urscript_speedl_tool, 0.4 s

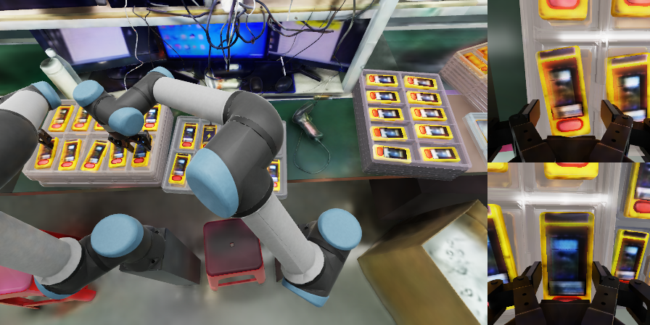R -383 799 493, 12 99 1, 99 -12 1, 55. L -736 781 491, 0 100 0, 100 0 -1, 68. Camera 925, 0 88 48, 100 0 0

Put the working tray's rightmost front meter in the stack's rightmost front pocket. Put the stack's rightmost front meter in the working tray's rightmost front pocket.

speedl(in_tool([0.000, 0.000, -0.002, 0.00, 0.00, 0.01]), a=5) # right
rq_move(48) # right
speedl(in_tool([0.000, 0.001, 0.001, 0.00, 0.00, 0.00]), a=5) # left
rq_move(51) # left
